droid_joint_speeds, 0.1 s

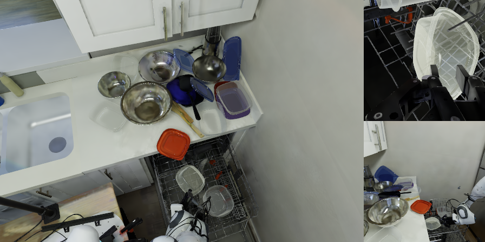R joints -33 63 30 -120 125 146 92, 514 148 -249, 55 63 -54, -58 -18 -80, 30. Camera 360 -75 1187, 19 42 -89, 92 -38 1

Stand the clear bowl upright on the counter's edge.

[-0.21, -0.46, 0.18, -0.34, -0.37, 0.17, 0.21, 0.66]
